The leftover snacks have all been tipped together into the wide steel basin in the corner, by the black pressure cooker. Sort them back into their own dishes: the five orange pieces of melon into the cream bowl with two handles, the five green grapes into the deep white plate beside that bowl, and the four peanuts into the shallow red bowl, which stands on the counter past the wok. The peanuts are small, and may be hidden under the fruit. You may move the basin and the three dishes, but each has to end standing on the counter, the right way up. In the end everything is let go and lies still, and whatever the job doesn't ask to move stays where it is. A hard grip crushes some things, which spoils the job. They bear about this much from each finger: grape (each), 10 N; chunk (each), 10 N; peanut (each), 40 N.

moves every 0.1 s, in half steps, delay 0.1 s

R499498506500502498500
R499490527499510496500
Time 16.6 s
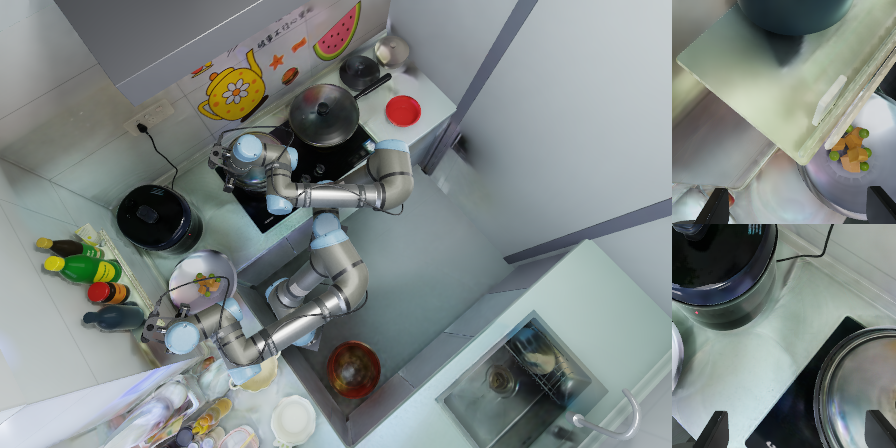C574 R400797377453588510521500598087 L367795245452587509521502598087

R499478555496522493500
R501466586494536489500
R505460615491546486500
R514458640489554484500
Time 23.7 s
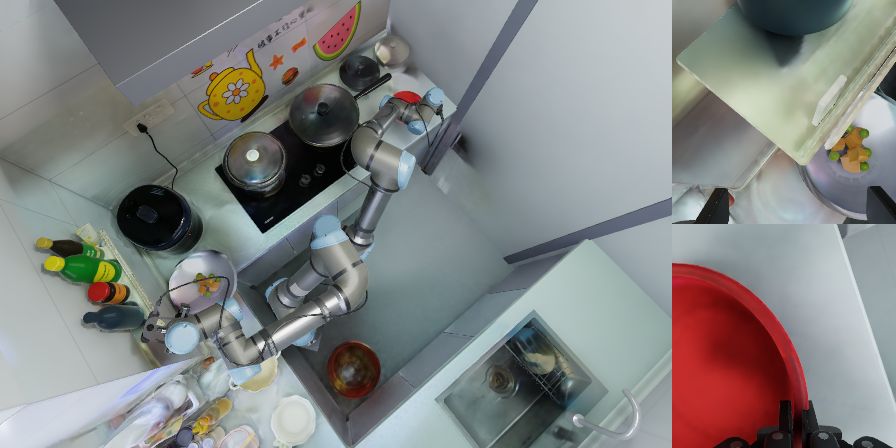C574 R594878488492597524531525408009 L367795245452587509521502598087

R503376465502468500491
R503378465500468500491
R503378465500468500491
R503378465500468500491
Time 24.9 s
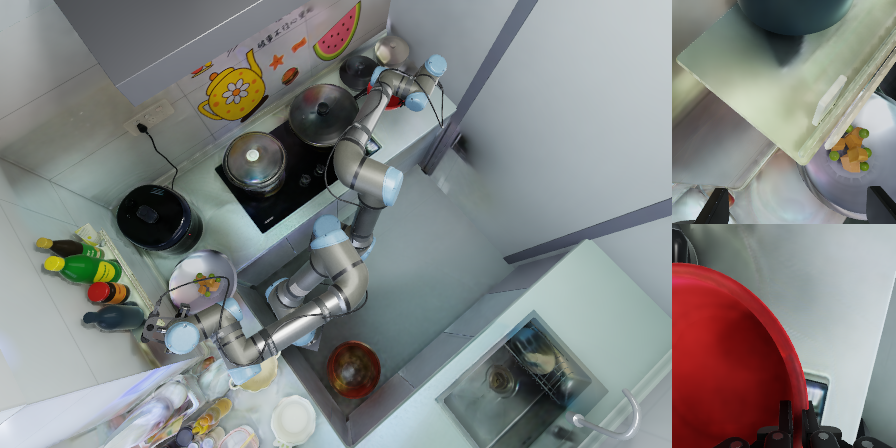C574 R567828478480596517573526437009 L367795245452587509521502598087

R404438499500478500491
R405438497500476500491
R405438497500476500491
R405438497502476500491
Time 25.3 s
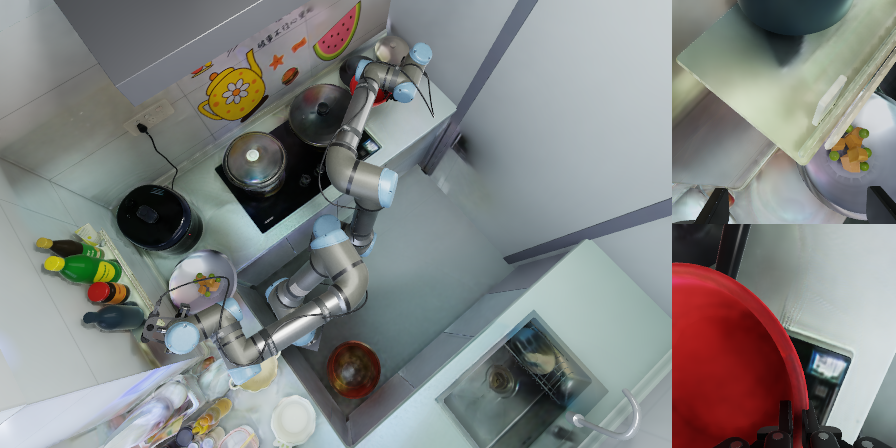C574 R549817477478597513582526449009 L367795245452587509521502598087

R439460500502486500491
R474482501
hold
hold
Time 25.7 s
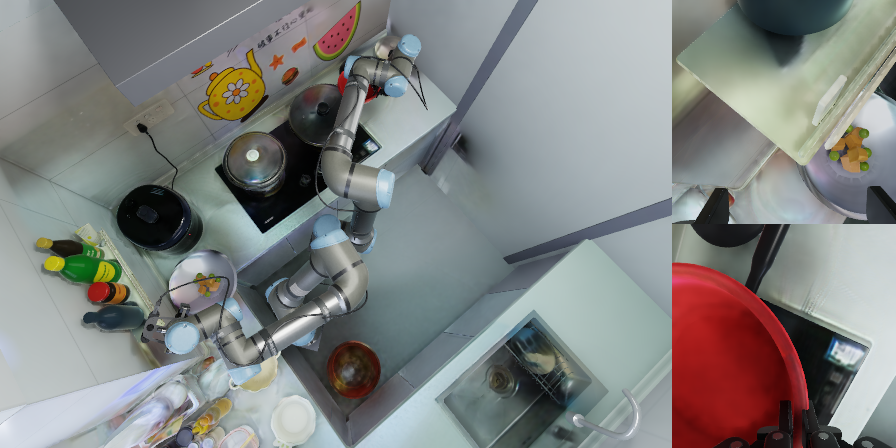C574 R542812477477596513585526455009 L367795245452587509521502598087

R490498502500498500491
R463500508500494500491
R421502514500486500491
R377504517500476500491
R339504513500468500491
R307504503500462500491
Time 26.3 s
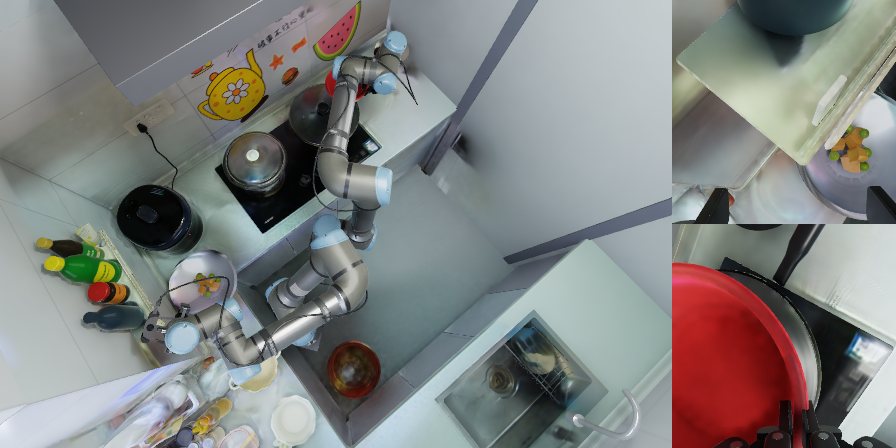C574 R522813480476596509590526466009 L367795245452587509521502598087

R281506490500458500491
R263508471500454500491
R253510449500450500491
R251512423500448500491
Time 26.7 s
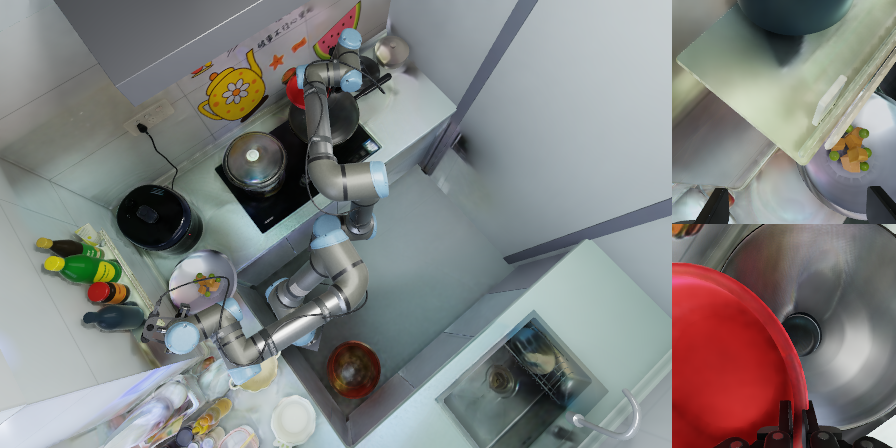C574 R479814475474596502596526494009 L367795245452587509521502598087

R255514399500446500491
R268516376500444498491
R285516358500444498491
R307516344500446500491
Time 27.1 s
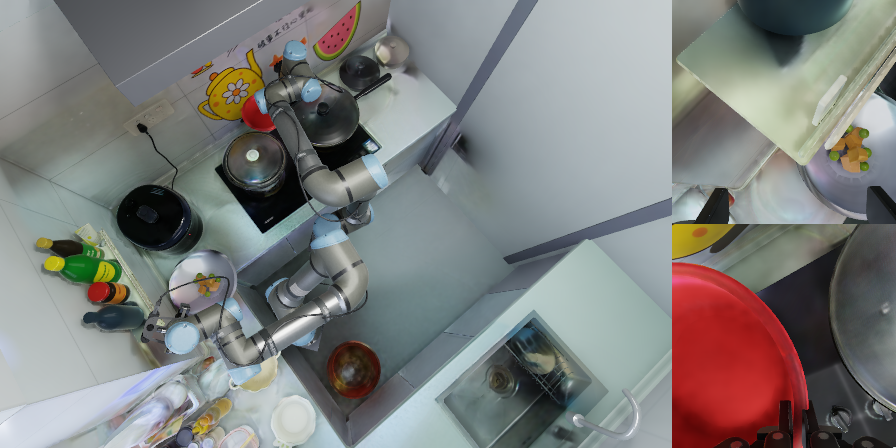C574 R435817454476597492593526528009 L367795245452587509521502598087

R331518335500448500491
R357518333500450500491
R383518338500454500491
R408516351500460500491
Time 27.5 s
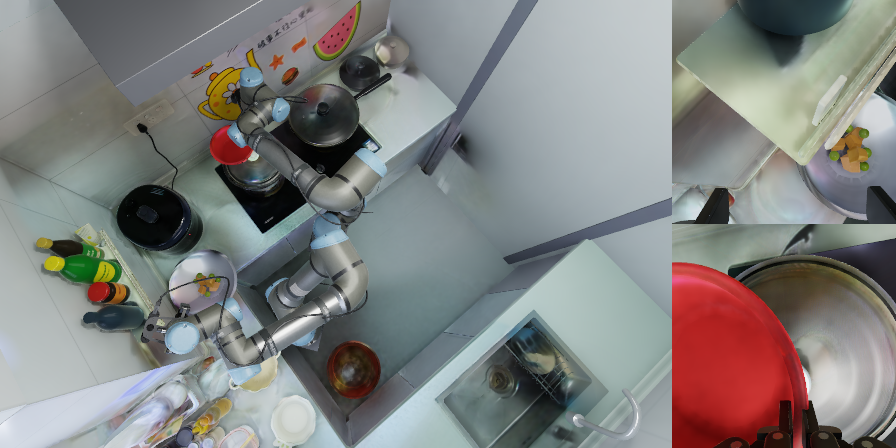C574 R407820424479597485579526556009 L367795245452587509521502598087

R430514367500466500491
R451512392500472500491
R467510419500478500491
R482506451500486500491
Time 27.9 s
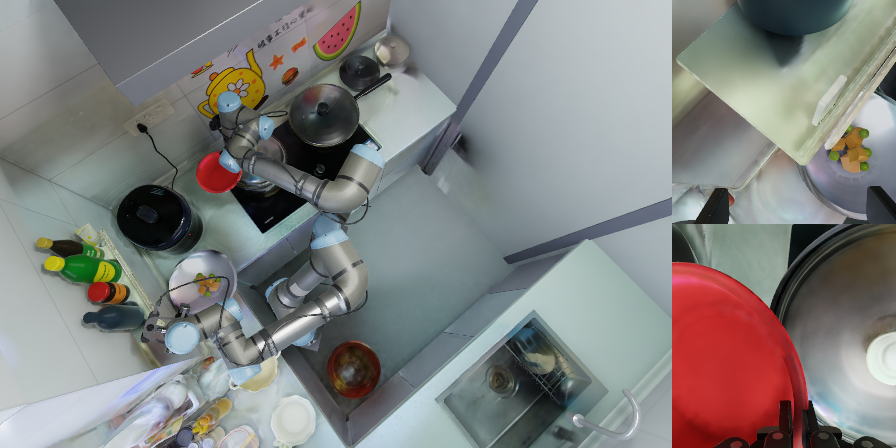C574 R397822402482597481566526570009 L367795245452587509521502598087

R492502479500494500491
R499502494
hold
hold
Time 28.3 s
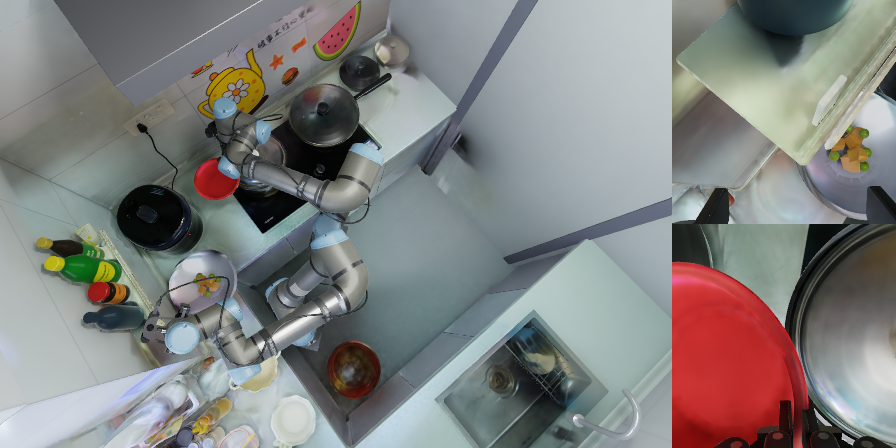C574 R396823400483597481565526572009 L367795245452587509521502598087

hold
R489518496500494500491
R458564482500478500491
R422630459502454500491
R402688432502436500491
R408724411502424500491
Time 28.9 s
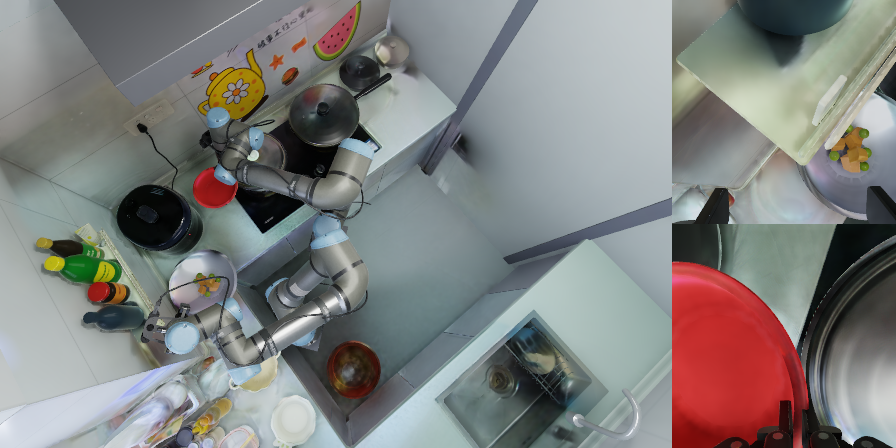C574 R384842393488597478545525585009 L367795245452587509521502598087

R430732396500422498491
R457716392498426498491
R483674408498440498491
R500500500500500500491
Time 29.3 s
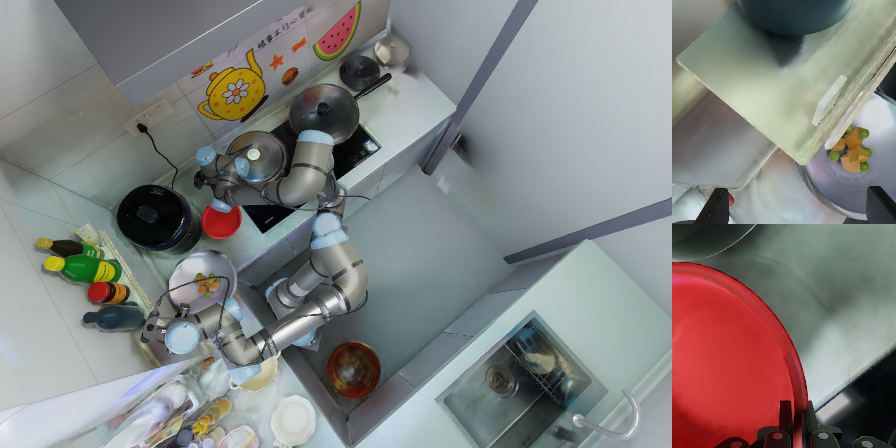C574 R374873379496597475512525596009 L367795245452587509521502598087

R500500500500500500491
R498422541501526504491
R499506496
hold
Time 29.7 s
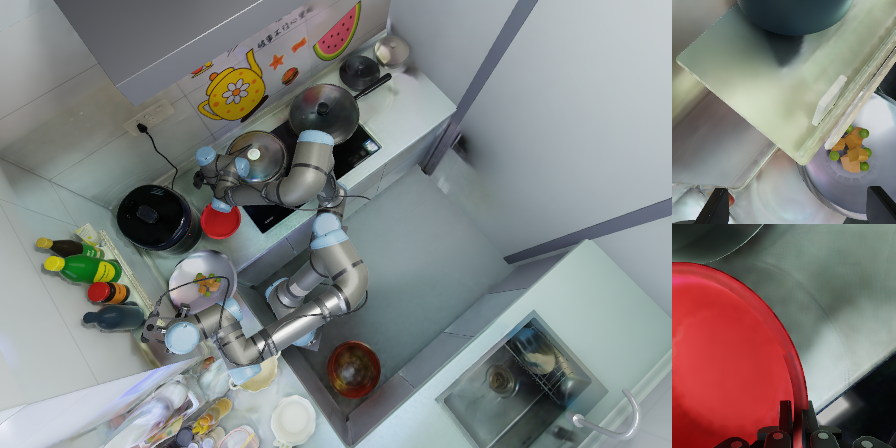C574 R374873379496597475512526596009 L367795245452587509521502598087

hold
hold
R502498487500492498491
R501496477500486498491
R502494469500480498491
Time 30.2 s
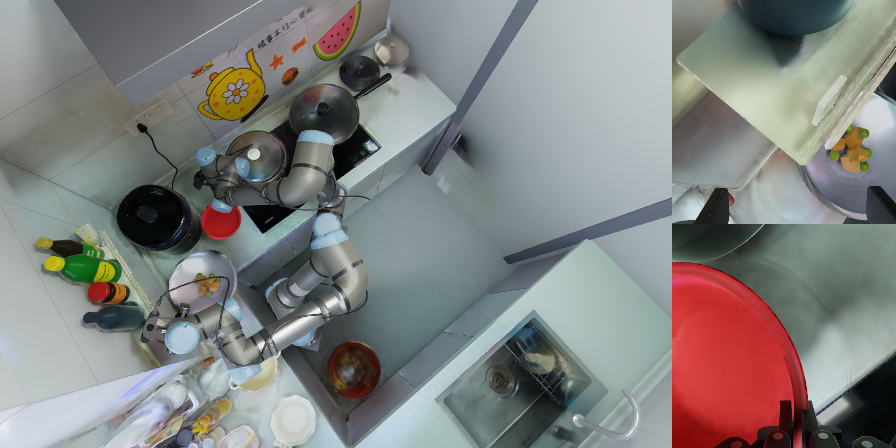C574 R374873377498597474508526596009 L367795245452587509521502598087

R503502473500482500491
R505512473500482500491
R505518474500484500491
R504514481500488500491
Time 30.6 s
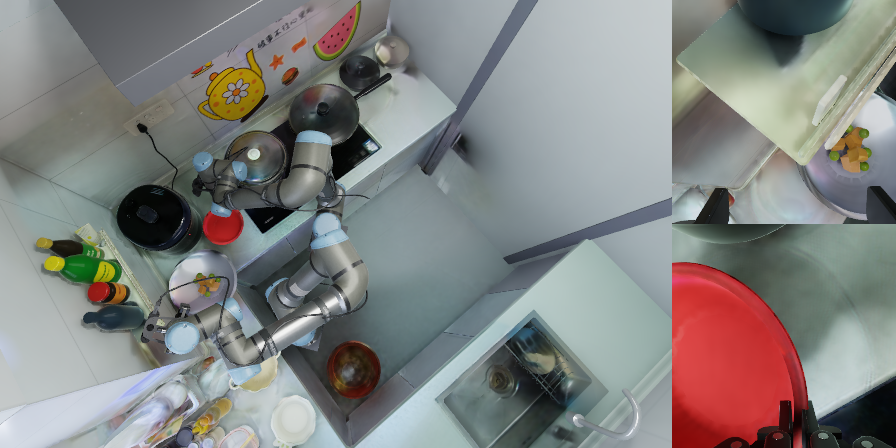C574 R375874372501597474497526597009 L367795245452587509521502598087

R502518491
R502522498
R502526500
R502522500
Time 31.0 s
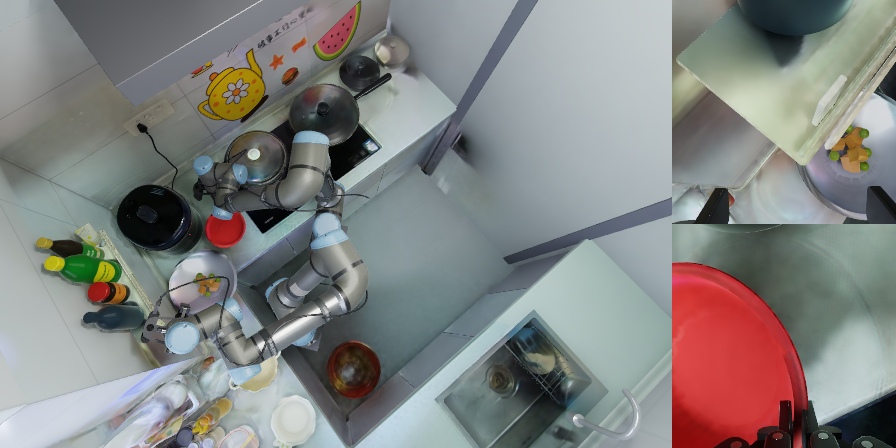C574 R375878370501597474495526596009 L367795245452587509521502598087

R500520500
R500518500
R500516500
R502514500
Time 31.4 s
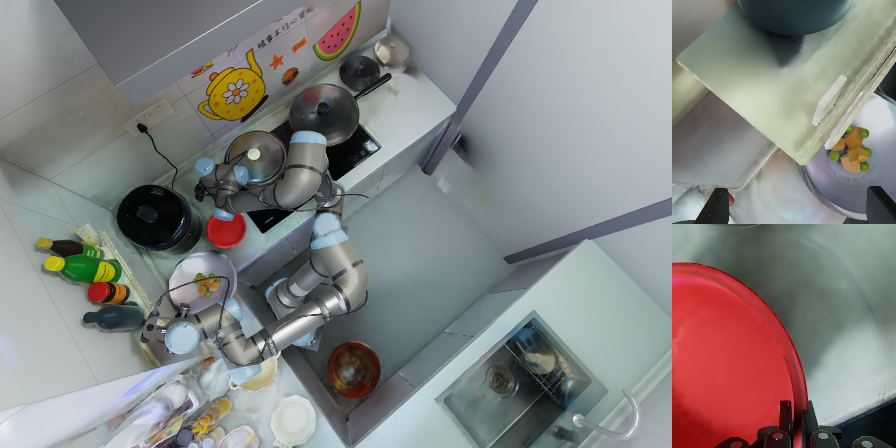C574 R376881370501597474495526596009 L367795245452587509521502598087

R500514500
R502514500
R500512500
R502512500
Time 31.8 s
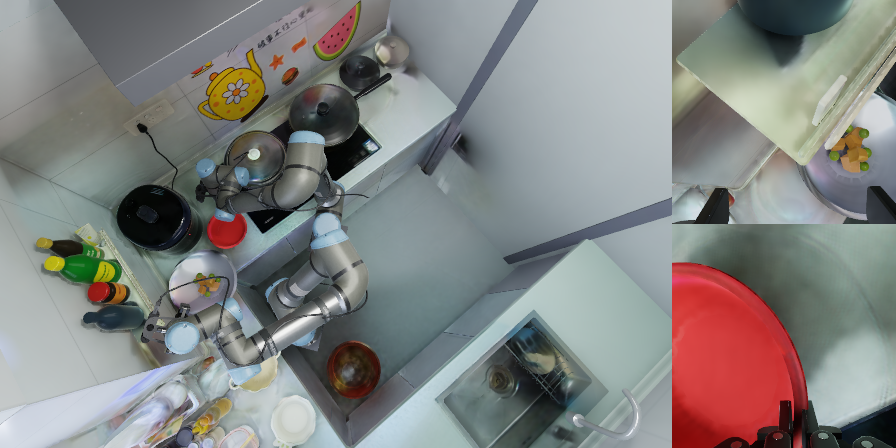C574 R376883370501597474495526596009 L367795245452587509521502598087

R500510500
R502510500
R500508500
R500508500
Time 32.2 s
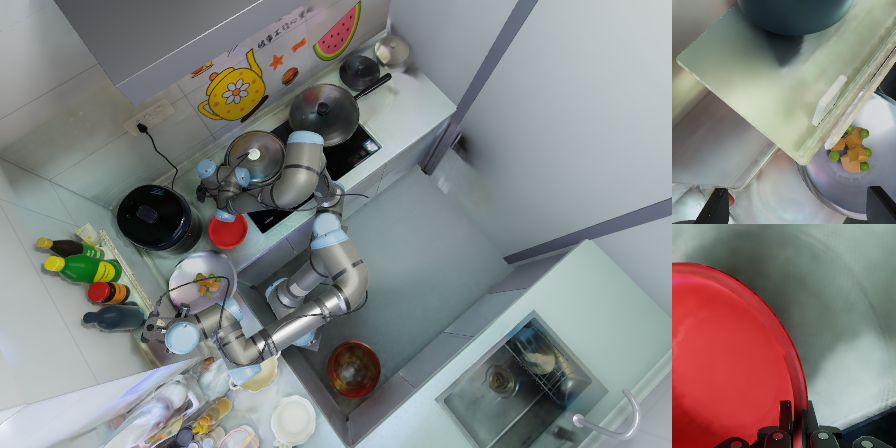C574 R376884370501597474495526596009 L367795245452587509521502598087

R500508500
R500508500
R502508500
R500508500
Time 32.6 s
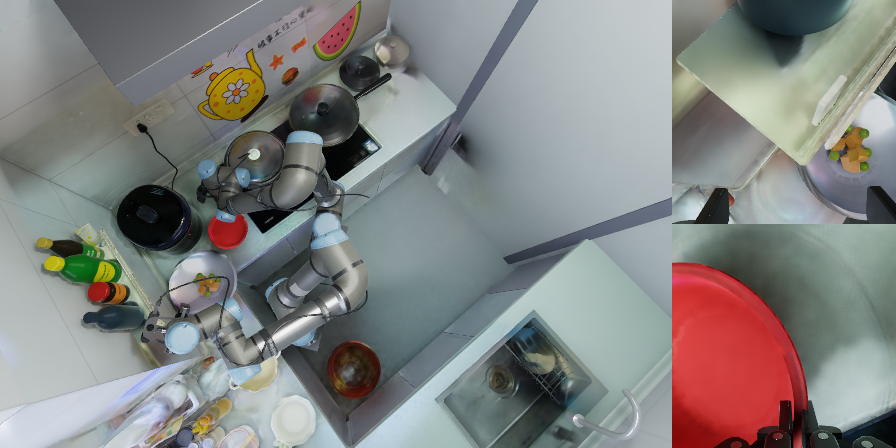C574 R376885370501597474495526596009 L367795245452587509521502598087

R502508500
R500508500
R500508500
R500508500
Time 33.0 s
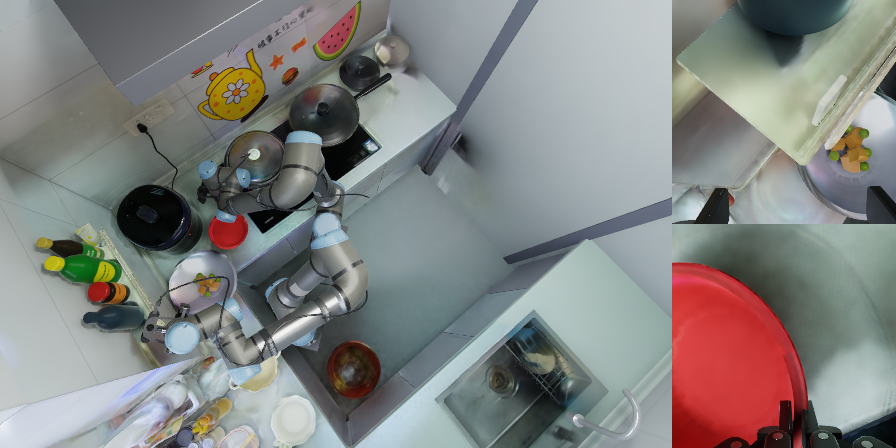C574 R376886370501597474495526596009 L367795245452587509521502598087

R500508500
R502506500
hold
hold
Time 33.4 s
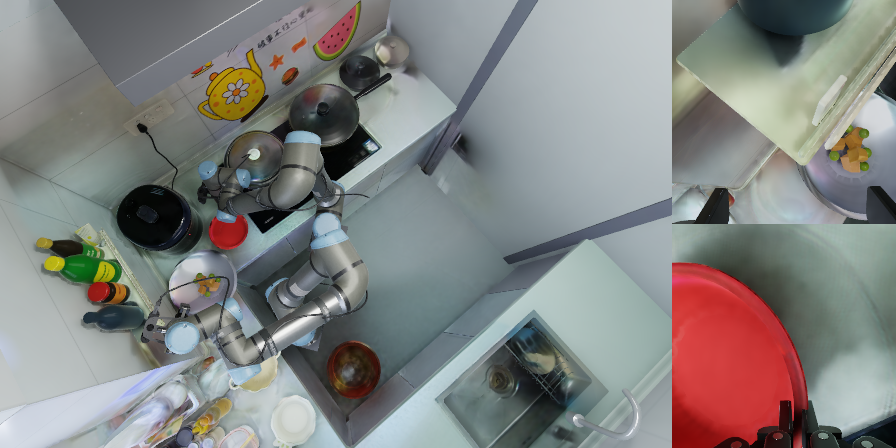C574 R376887370501597474495526596009 L367795245452587509521502598087

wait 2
R500502500
R500504500
R500506500
R500506500
R500506500
R500506500
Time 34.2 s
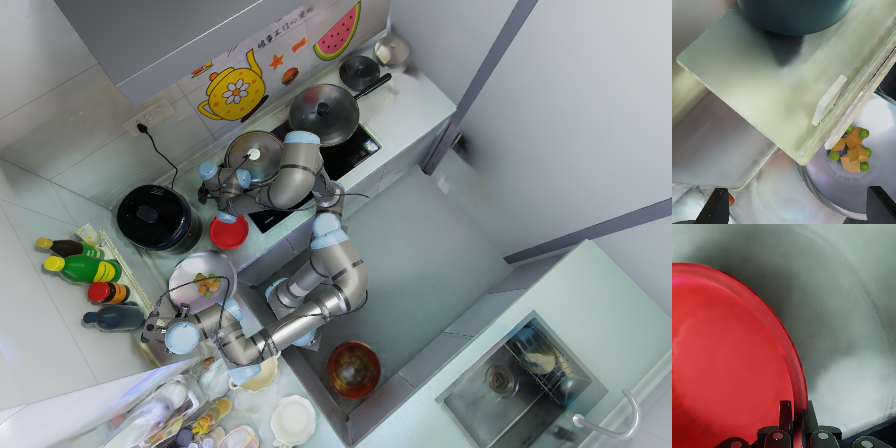C574 R376888370501597474495526596009 L367795245452587509521502598087

R500506500
R500506500
R500508500
R500500500
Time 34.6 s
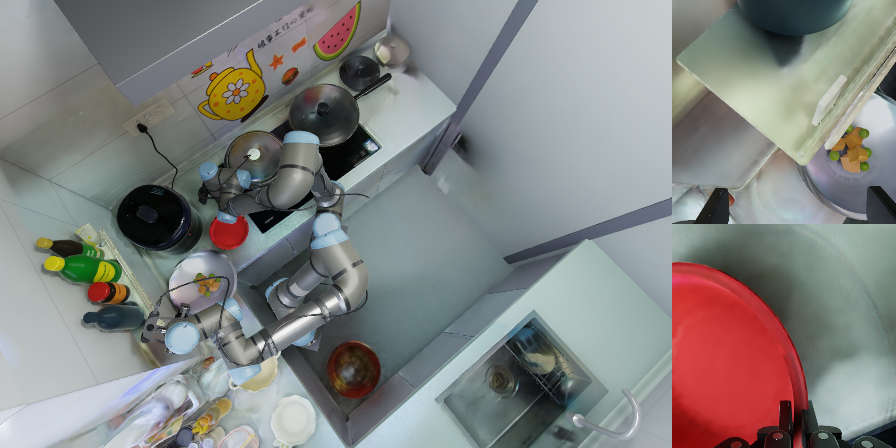C574 R376889370501597474494526596009 L367795245452587509521502598087

R500500500
hold
hold
R498498500500500500531
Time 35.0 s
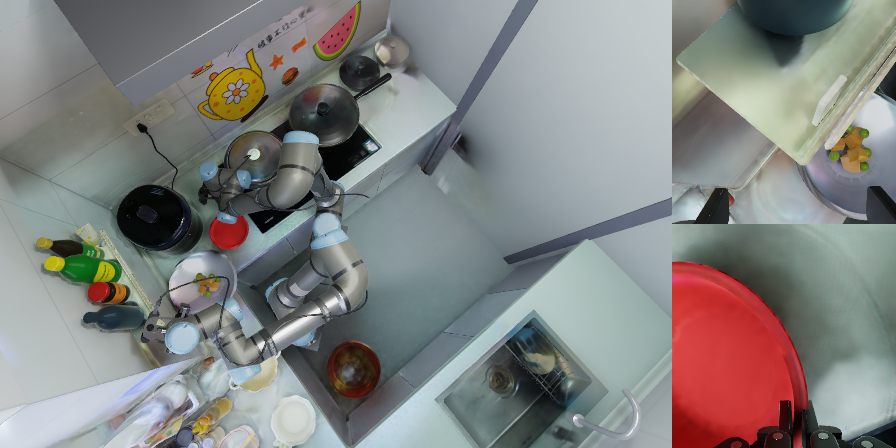C574 R376889370501597474495526596009 L367795245452587509521502598087

R498498500500500500531
R500498500500500500531
R500500500500500500520
R500500500500500500507
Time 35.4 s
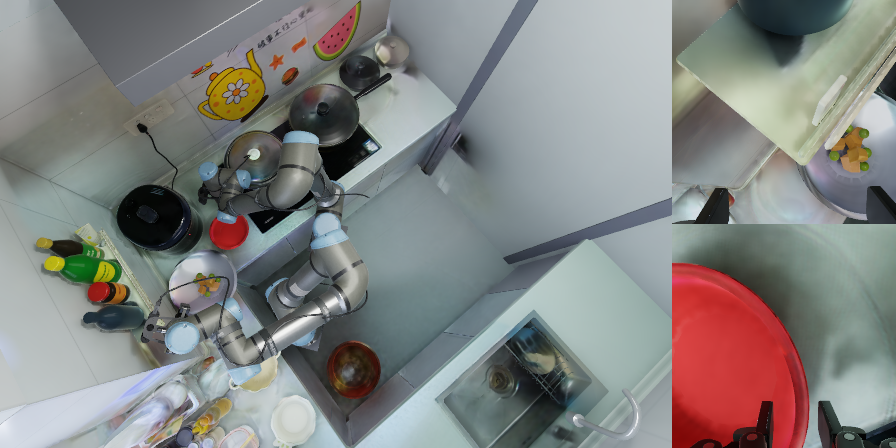C574 R376889370501597474495526596040 L367795245452587509521502598087

hold
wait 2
R500472508
R499442515
R499404515
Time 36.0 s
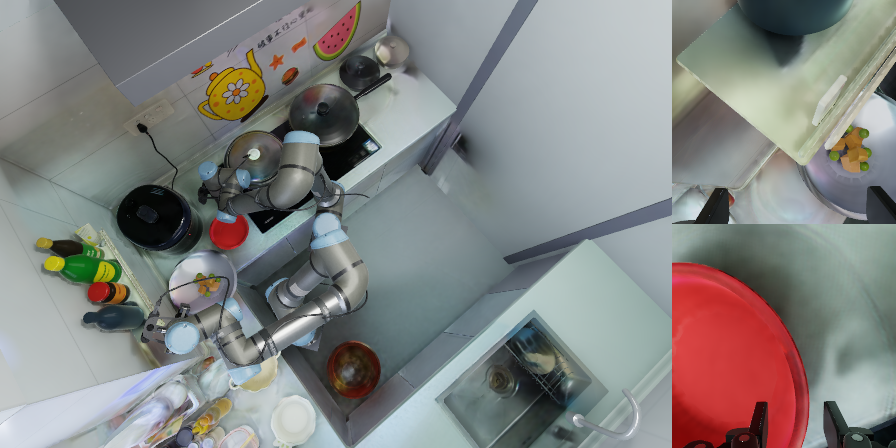C574 R376885371502597474495526596040 L367795245452587509521502598087

R500388508
R501378506
R499378506
R503388526494504501500
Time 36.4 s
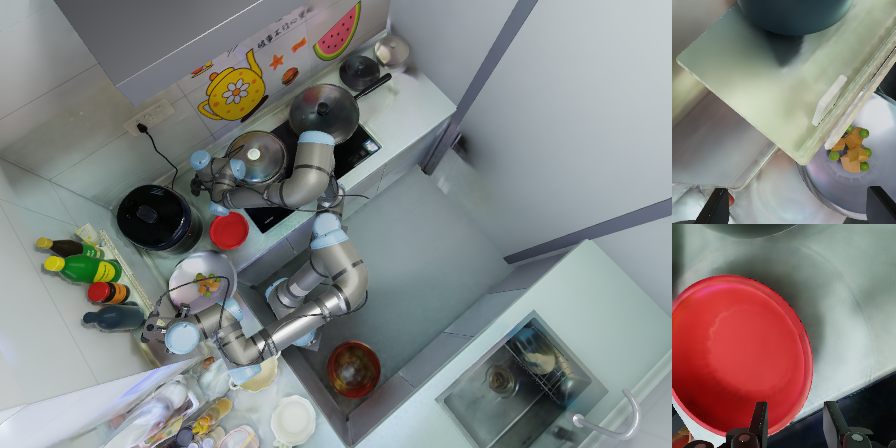C574 R376864373502597474495526596040 L367795245452587509521502598087

R507398544490508502500
R510406557486512501500
R509404555486510501500
R508404558486510501500
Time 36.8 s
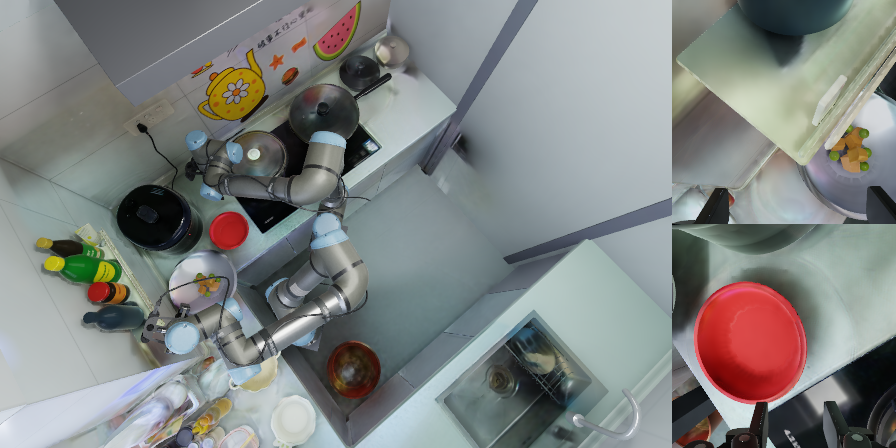C574 R377845381499594467500533594040 L367795245452587509521502598087

R510406557486510501500
R510408557486512501500
R509408555486512501500
R509408555486512501500
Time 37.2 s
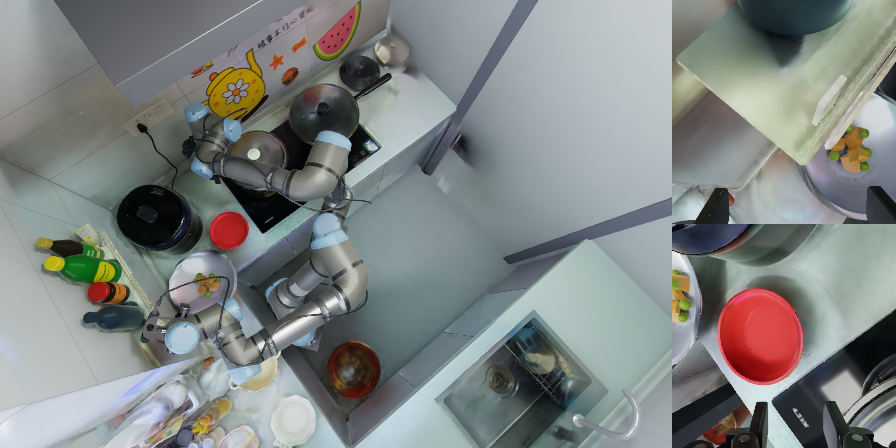C574 R379828392496591459507541591040 L367795245452587509521502598087

R510406557486510501500
R506442538490506500500
R501478516
hold
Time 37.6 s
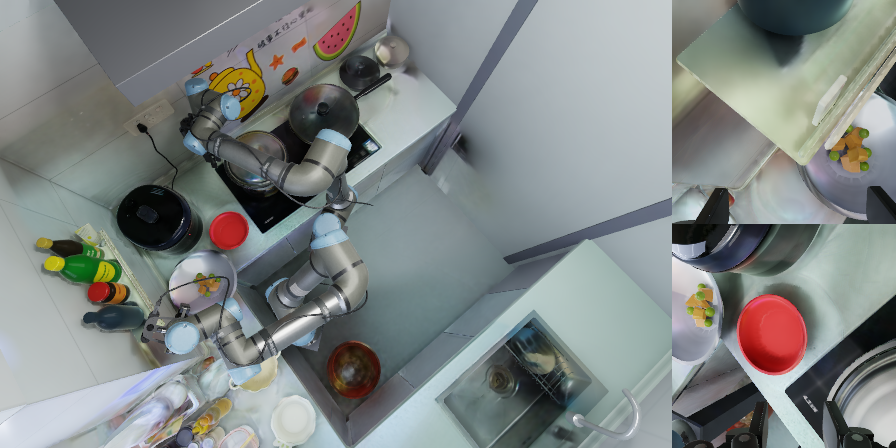C574 R380816399494588453511547588040 L367795245452587509521502598087

hold
hold
L513514505497504496500
L544548515489518488500
L583588528483534475500
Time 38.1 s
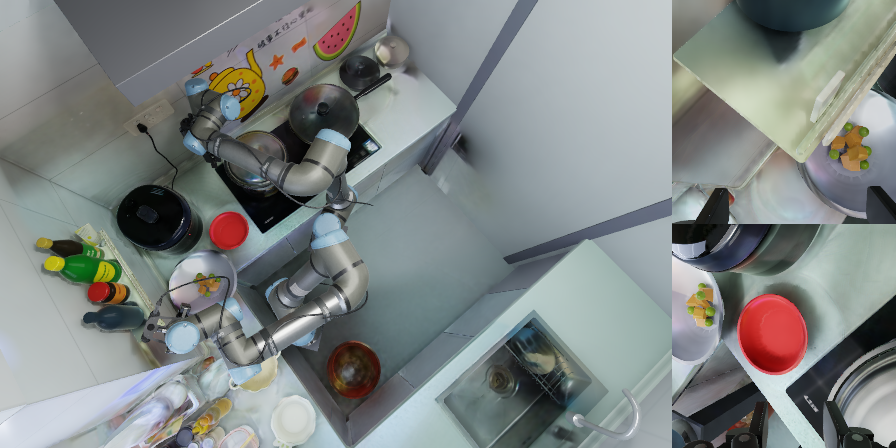C574 R380816399494588453511547588040 L370798246455589509525503597087

L607610533479546470500
L606604531479544470500
L578574521485532479500
L538534508494516489500
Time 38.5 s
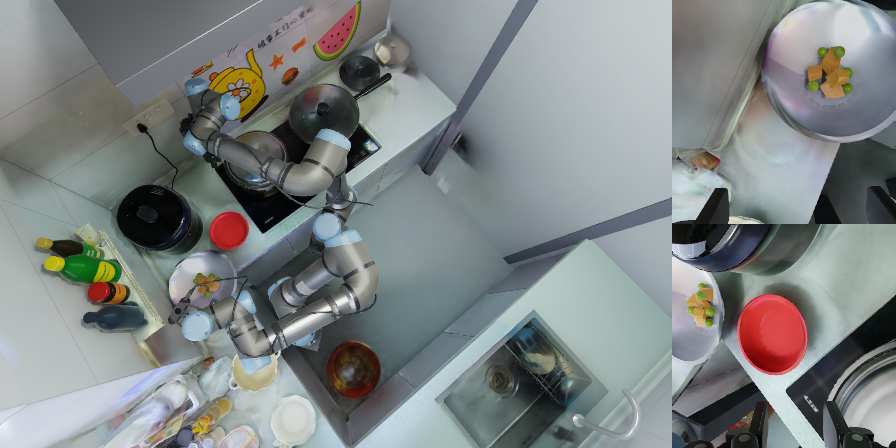C574 R380816399494588453511547588040 L388816251474596507550508586087

L511508502
hold
hold
hold
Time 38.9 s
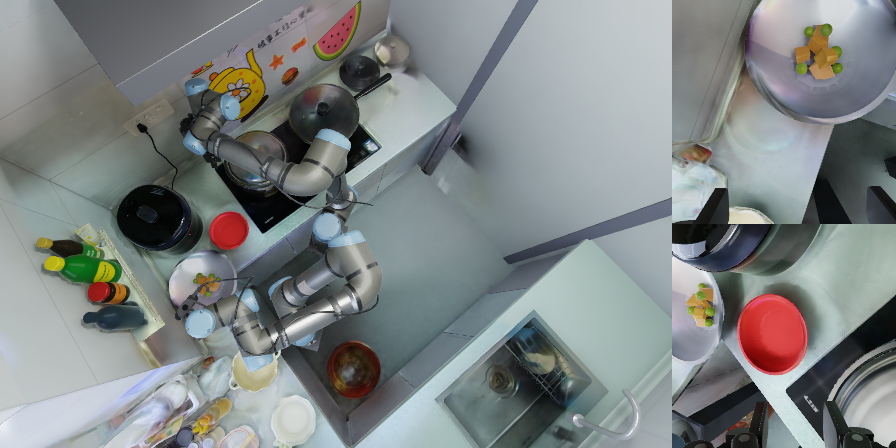C574 R380816399494588453511547588040 L390818252475597507552507585087

L492504500498502500500
L472514502496508499500
L440530506493516495500
L410552520490526492500
L386574542486532491500
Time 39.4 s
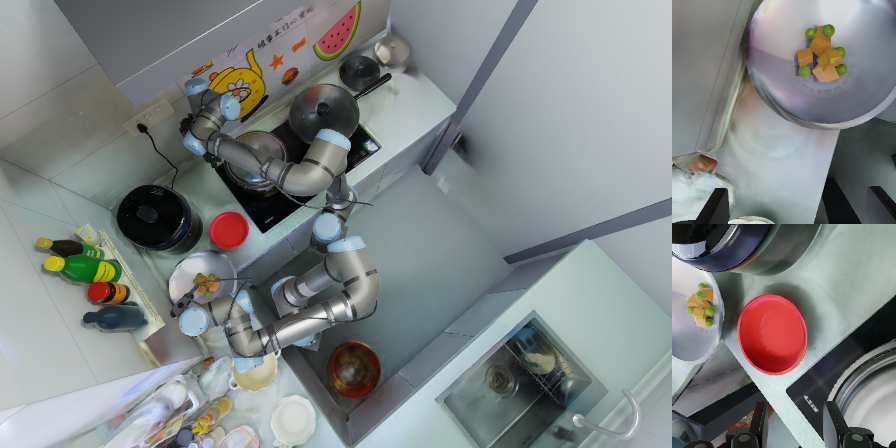C574 R380816399494588453511547588040 L380822253478597505560509580087

L376598570482538493500
L377618599480540494500
L391636625481542496500
L413644642481540498500
